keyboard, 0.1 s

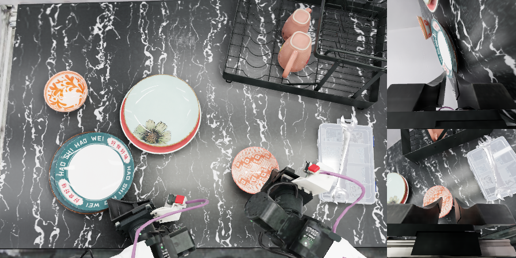R 208 913 124, 24 52 82, 88 24 -41, 35. L -189 974 61, -41 47 78, 24 88 -40, 19. Camera 1025, 0 97 25, 100 0 0

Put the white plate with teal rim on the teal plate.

R> x1 L> d3 r1 s4
